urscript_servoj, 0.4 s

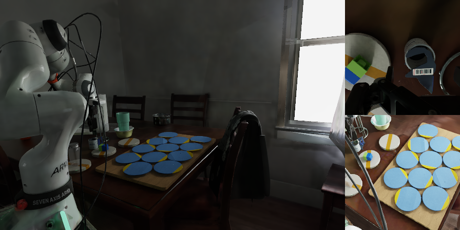R joints 82 37 -31 -98 23 129 55, 375 550 90, -1 -1 -100, 22 98 -2, 87. Camera -123 -622 437, 69 69 -21, 70 -71 -4
servoj([1.4371, 0.6492, -0.5382, -1.7150, 0.4047, 2.2461, 0.9678])
rq_move(5)

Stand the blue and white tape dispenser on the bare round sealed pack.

servoj([1.4151, 0.7332, -0.4887, -1.7329, 0.4570, 2.3597, 0.9696])
rq_move(7)
